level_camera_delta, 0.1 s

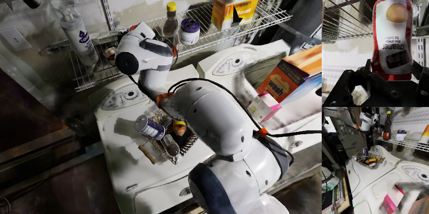R -101 498 664, -2 38 93, -100 1 -2, 72. Camera 909, 0 87 50, 100 0 0

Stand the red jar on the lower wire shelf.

R502502492500498502511
